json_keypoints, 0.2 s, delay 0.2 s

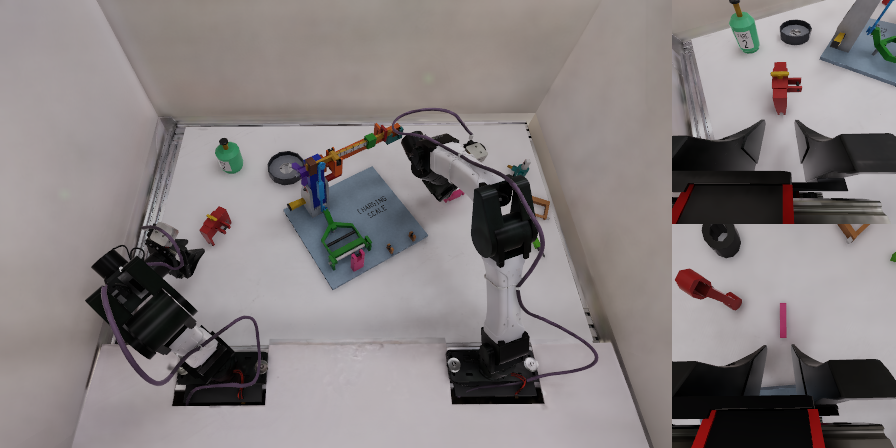R 451 -250 64, 31 -62 -72, -90 -43 -3, 38. L 280 407 71, 84 -47 -26, -48 -88 0, 50. Camera -169 41 950, 50 1 -87, -1 -100 -1
{"right": {"points": [413.5, -175.8, 151.0, 477.0, -237.7, 65.1, 424.8, -262.3, 63.7]}, "left": {"points": [178.5, 463.2, 102.7, 262.9, 376.6, 70.9, 296.8, 438.1, 71.0]}}

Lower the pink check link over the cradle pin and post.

{"right": {"points": [411.7, -177.7, 150.9, 473.8, -242.2, 65.9, 420.8, -266.6, 65.7]}, "left": {"points": [178.3, 463.3, 102.2, 262.9, 376.9, 70.4, 296.5, 438.0, 70.6]}}
